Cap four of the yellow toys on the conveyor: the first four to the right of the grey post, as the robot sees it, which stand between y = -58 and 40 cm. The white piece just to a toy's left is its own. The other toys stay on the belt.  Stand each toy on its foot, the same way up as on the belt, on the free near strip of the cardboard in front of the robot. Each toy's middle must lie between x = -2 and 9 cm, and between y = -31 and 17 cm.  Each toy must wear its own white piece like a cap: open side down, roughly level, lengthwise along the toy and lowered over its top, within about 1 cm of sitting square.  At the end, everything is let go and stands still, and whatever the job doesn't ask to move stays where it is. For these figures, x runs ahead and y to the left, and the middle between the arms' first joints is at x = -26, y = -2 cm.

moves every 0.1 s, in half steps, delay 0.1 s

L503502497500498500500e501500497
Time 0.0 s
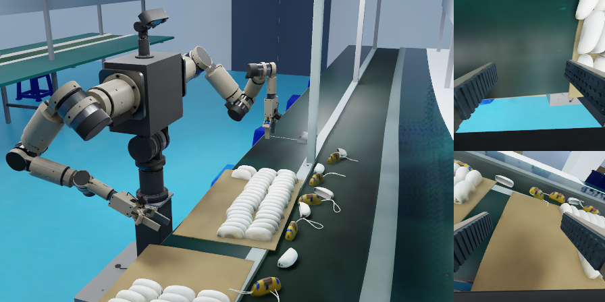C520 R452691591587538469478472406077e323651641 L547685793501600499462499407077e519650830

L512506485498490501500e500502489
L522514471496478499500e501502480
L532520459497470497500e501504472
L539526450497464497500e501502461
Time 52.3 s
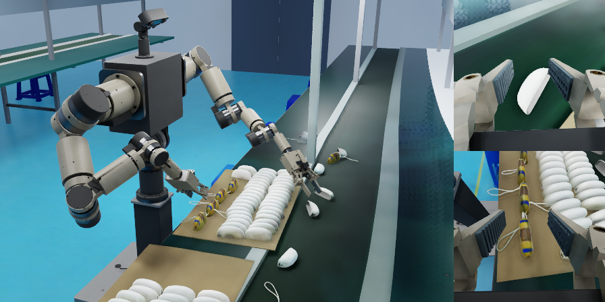C520 R474689644532570564592495461052e395657567 L582702679546558433417501444044e510651787

L481504507528522471500e495510504
L474504511539530461500e493514505
L471500515543536455500e491516505
L472496516545536452500e490516508
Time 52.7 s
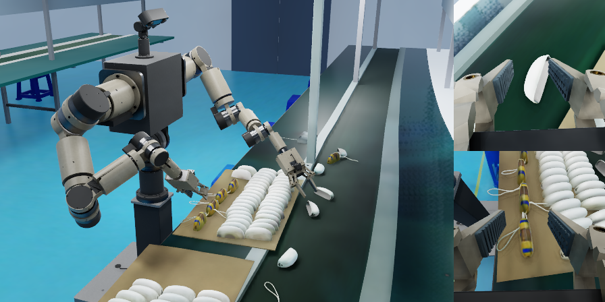C520 R474689644532570564592495461052e395657567 L577703681549563440413540471044e509653788

L475492520543532455500e491516505
L479488518537528461500e491514505
L483488512530522470500e493510505
L490494508517512483500e496506501
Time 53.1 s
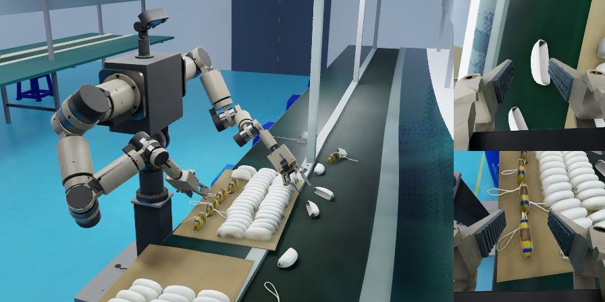C520 R474689644532570564592495461052e395657567 L573701685556564446426567502044e508656789

L496498501504504494500e499504503
hold
hold
hold
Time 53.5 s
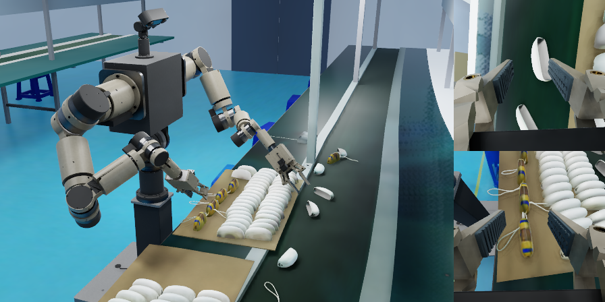C520 R474689644532570564592495461052e395657567 L572700685557563447429570508044e507656788

hold
L504510501502498499481
L511520502504494501481
L511524502503492501488
L513522500502492499500e467514474
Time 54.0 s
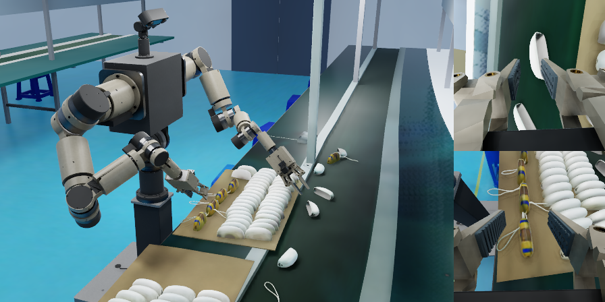C520 R474689644532570564592495461052e395657567 L573704686558564450429570507026e506656787

L511522500503494501500e466512472
L505524496
L509524495
L507518495
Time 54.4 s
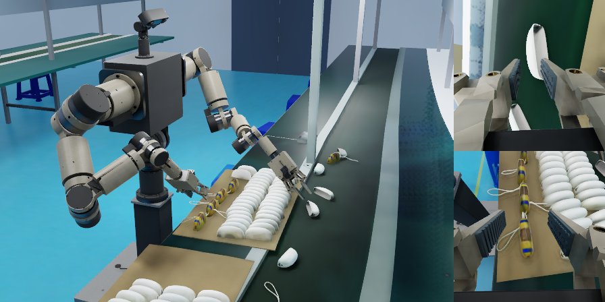C520 R474689644532570564592495461052e395657567 L576709685560565453428570505025e502657782

L510516492
L515516488
L514512491
L514512491
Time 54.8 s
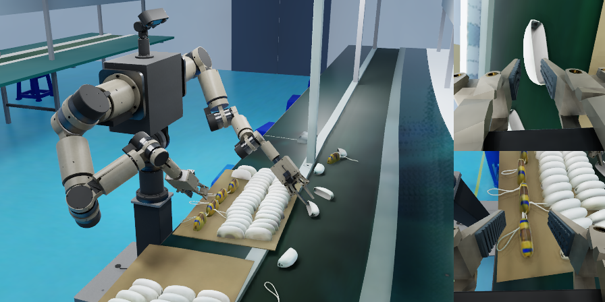C520 R474689644532570564592494461052e395657567 L578713684560565453428570505025e502654779

L517514488
L514512491
L509502497499500498487
L506494500499500498487
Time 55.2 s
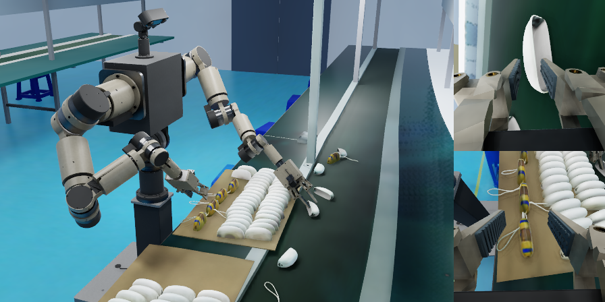C520 R474689644532570564592494461052e395657567 L581715682560565453429570505023e502649774

L507494502500500500479
L507492502500500500486
L504496501
hold
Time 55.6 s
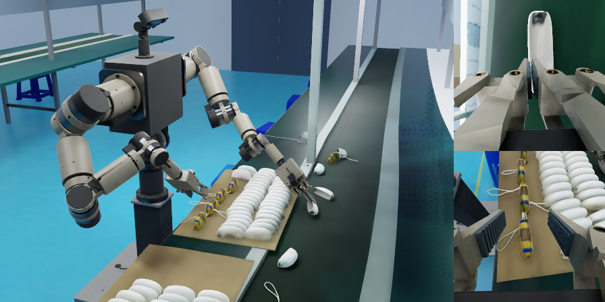C520 R474689644532570564592494461052e395657567 L582714682560564453429570505002e503649775

L500486500
L500474500
L499474498
L500474500
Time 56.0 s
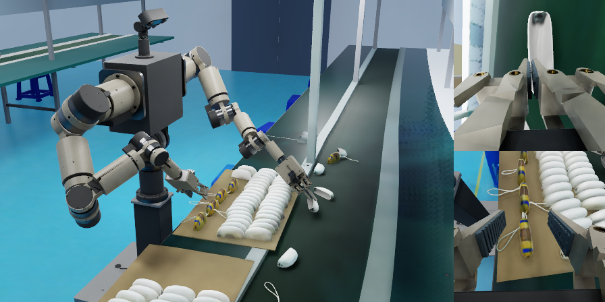C520 R474689644532570564592494461052e395657567 L582710682560564453429570505002e503649776

L500474500
L500480500
L500480500
L500474500
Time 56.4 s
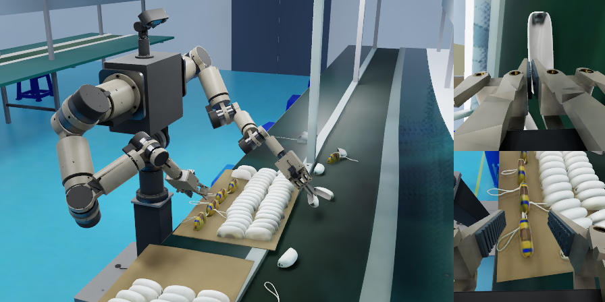C520 R474689644532570564592494461052e395657567 L582705682560565453429570505002e504650777

L499472498
L501472497
L502472499
L500480500
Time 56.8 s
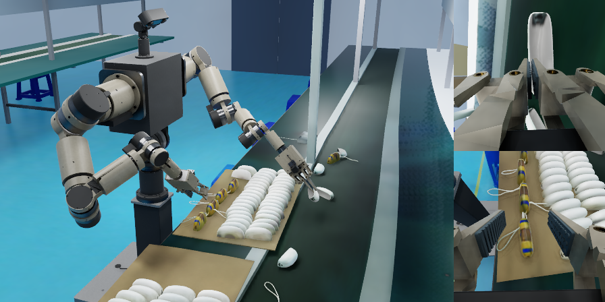C520 R474689644532570564592494461052e395657567 L582699682560565453429570505002e505649777

L500492500
hold
hold
hold
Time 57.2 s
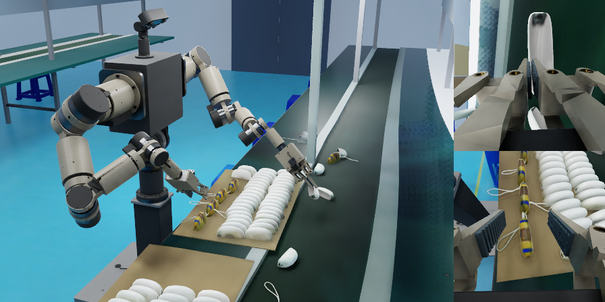C520 R474689644532570564592494461052e395657567 L582698682560564453429570505002e506649778

L497498497502502499499e500500500
L490498491502510493499e499512509
L479496484500522487499e494530524
L465496480500530481499e491542535
L450490478499536475499e486550545
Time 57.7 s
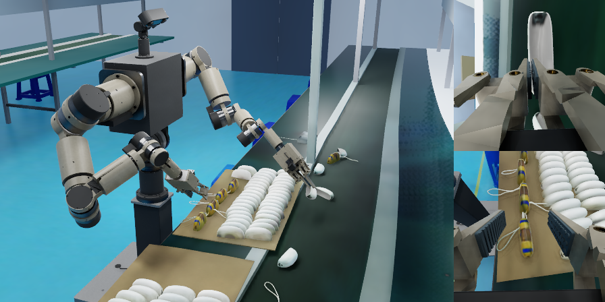C520 R474689644532570564592494461052e395657567 L579696679559560446436575514002e505653781

L432486477500542470499e481556554
L417478481496546465499e473560561
L400472489495546462499e467560569
L384462497494546460499e462558573
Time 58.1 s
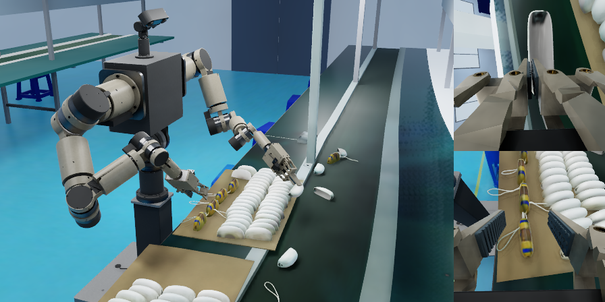C520 R474689644532570564592494461052e395657567 L562691674551544426465589529002e500665793

L376452508492544458499e459552574
L369440519486542456499e455548577
L372434529485536459499e454540574
L377434537486530460499e455532569
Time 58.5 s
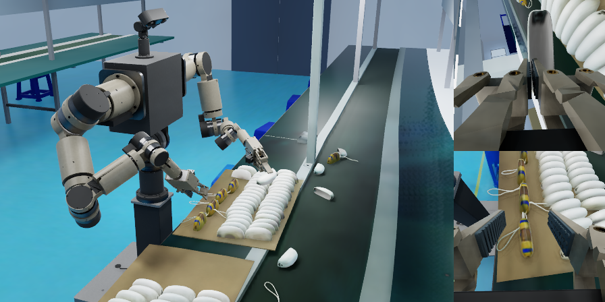C520 R474689644532570564592494461052e395657567 L531676677532519407512596524002e490676811

L390428542483524466499e457524564
L407432544484520472499e461518557
L429442538487514475499e469512545
L449456531490508483499e478508533
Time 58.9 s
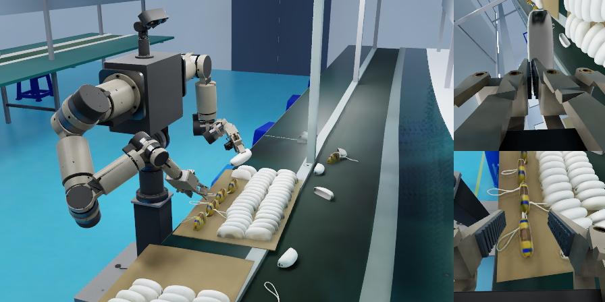C520 R474689644532570564592494461052e395657567 L512662685520503402536593510002e482681822

L471476519493504492499e486504520
L490494508e494502508
hold
hold
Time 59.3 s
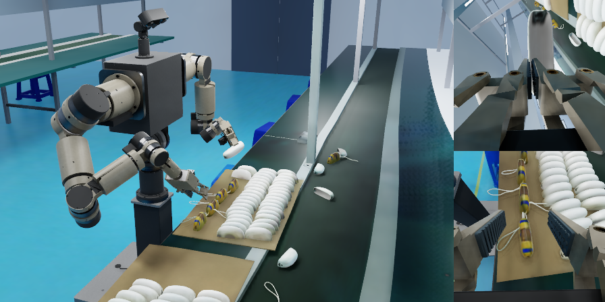C520 R474689644532570564592494461052e395657567 L507657688518498402541591505002e480682826

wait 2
R501500504503502501500e501502502
R507502513512504509500e507508508
R513502523521506516500e519514517
R521498535528508524500e528518524
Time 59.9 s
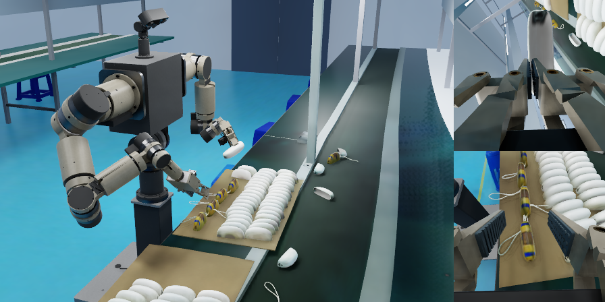C520 R475689646530567568591501459052e396658569 L507657688518498402541591505002e480682826

R525492546536510530500e535522532
R530482555546512533500e535524538
R534472560551512537500e539524543
R539462562555510540500e543524548
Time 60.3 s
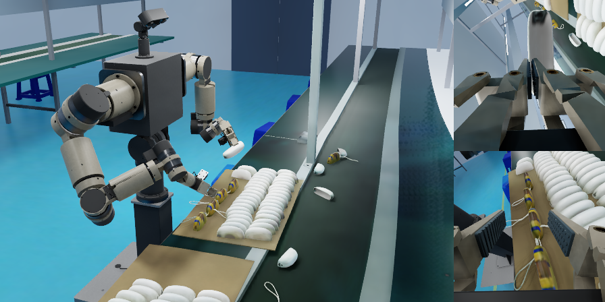C520 R481686658521546586581542459052e404663577 L506657688518498402541591505002e480682826

R544450563559510540500e544522552
R546444558558510539500e538520552
R547442549556508537500e536516553
R545444541552508532500e533514550
